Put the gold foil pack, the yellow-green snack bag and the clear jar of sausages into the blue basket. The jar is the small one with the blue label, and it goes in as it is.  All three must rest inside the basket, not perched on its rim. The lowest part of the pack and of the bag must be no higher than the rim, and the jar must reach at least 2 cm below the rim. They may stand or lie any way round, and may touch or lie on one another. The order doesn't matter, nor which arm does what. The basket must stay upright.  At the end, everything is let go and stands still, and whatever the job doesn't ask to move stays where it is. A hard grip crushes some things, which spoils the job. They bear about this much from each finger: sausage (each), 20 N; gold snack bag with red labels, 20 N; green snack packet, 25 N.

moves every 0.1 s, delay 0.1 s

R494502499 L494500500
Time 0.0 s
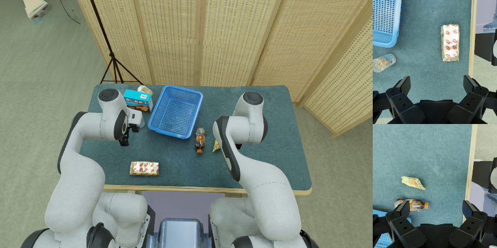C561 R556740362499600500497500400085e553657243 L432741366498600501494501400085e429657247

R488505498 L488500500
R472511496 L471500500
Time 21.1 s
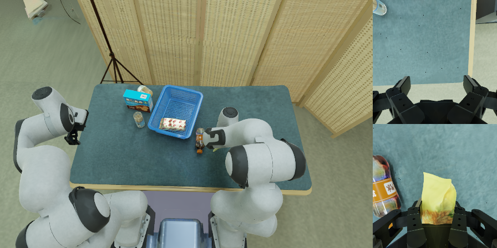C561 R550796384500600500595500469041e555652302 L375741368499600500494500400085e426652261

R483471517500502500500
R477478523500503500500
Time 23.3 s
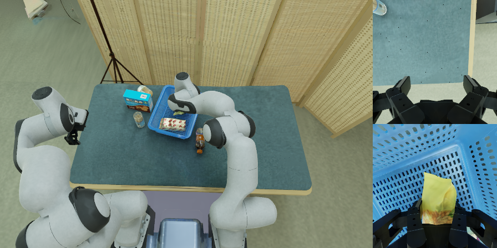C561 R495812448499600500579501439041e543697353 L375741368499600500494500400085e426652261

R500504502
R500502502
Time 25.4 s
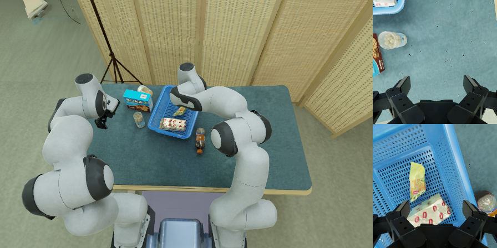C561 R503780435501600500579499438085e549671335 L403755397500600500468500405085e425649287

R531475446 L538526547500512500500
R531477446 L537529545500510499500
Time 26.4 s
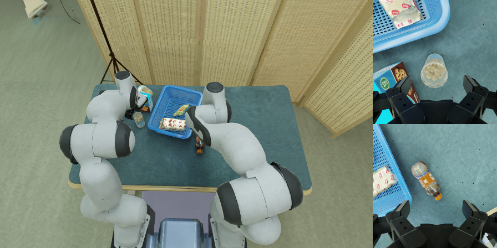C561 R529759388500600500579500439085e546649279 L427782424500600499447499415085e432658322

R502499494
R501500497
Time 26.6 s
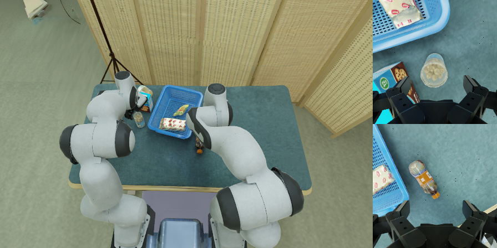C561 R530758386500600500579500439085e546649276 L427782424500600499447499415085e432658322

hold
hold
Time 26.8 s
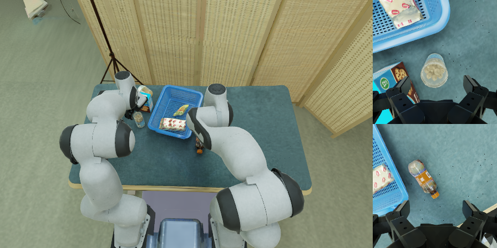C561 R530758386500600500579500439085e546649276 L427782424500600499447500415085e432658322

hold
L501504500500500500491
L501508500500500500491
L501518502500500500493
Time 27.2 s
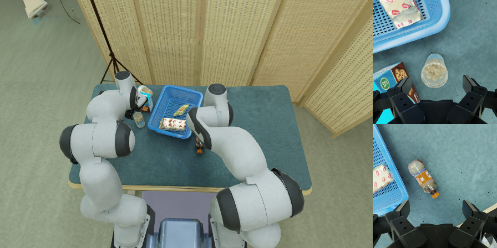C561 R530758386500600500579500439085e546649276 L427783424500600499447500415079e432659323

L500524504
L500528504
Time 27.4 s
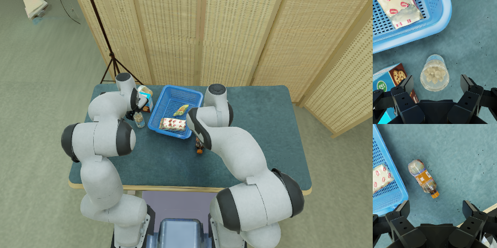C561 R530758385500600500579500439085e546649276 L428787424500600499447500415076e433660325

L500528503
L500522501
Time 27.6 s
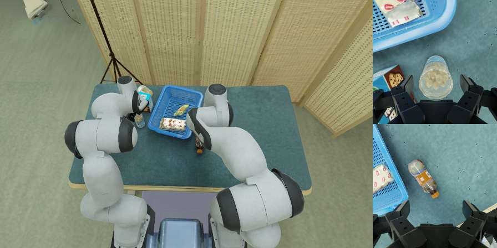C561 R530758385500600500579500439085e546649276 L428793424500600499447499415076e433662329

L500518501
L500512501
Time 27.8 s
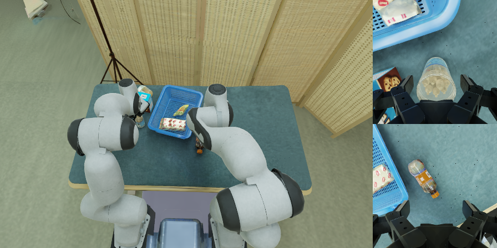C561 R530758385500600500579500439085e546649276 L428797424500600499447499415076e433664331

L500509501
L500504501
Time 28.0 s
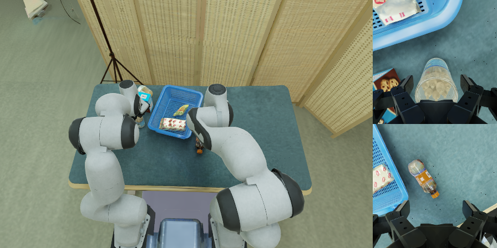C561 R530758385500600500579500439085e546649276 L428800425500600499447500415076e433665333

hold
hold
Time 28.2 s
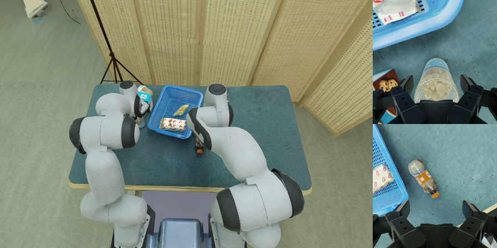C561 R530758385500600500579500439085e546649276 L428800425500600499447500415076e434665333

hold
hold
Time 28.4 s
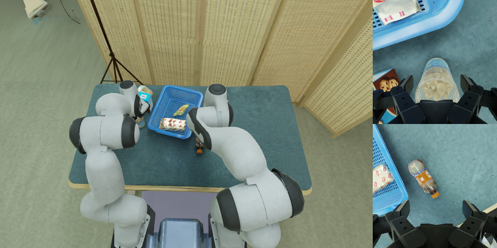C561 R530758385500600500579500439085e546649276 L428800425500600500447500415076e434665333

L500500499500500500460
L500500500500500500460
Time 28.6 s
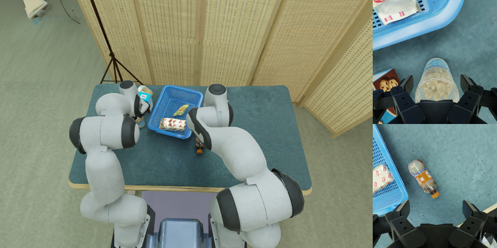C561 R530758385500600500579500439085e546649276 L428800425500600499447500415074e434665333

L500500500500500500462
L500500500500500500472
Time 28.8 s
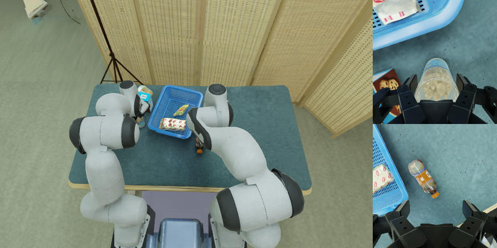C561 R530758385500600500579500439085e546649276 L428800425500600499447500415058e434665333

L500499500500500500481
L500499500500500500485
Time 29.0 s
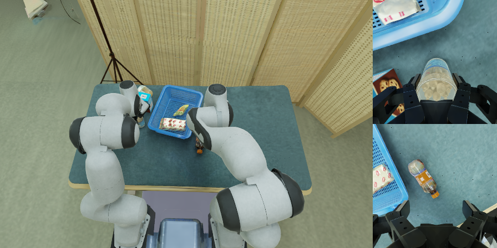C561 R530758385500600500579500439085e546649276 L428800425500600499447500415050e434665333

L500496500500500500485
L500493500500500500485
L500484500
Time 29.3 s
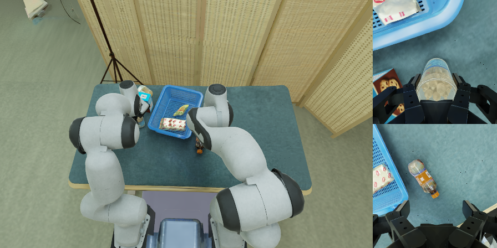C561 R530758385500600500579500439085e546649276 L428800425500600499447500415050e433665333

L500479499
L499472499
